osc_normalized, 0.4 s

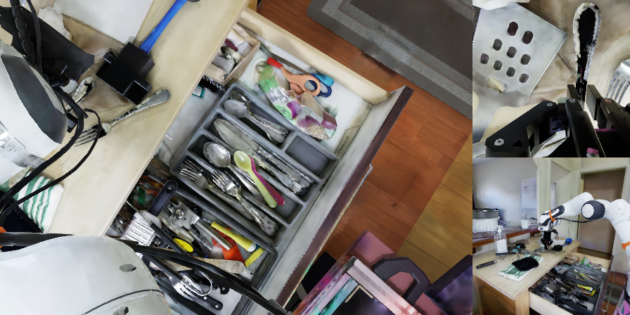R 714 -83 48, -1 11 -99, -99 -12 0, 16. Camera 411 -227 750, 2 -1 -100, -75 -66 -1

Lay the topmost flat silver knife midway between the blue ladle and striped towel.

[0.002, 0.002, -0.079, 0.000, 0.000, 0.000, 1.00]
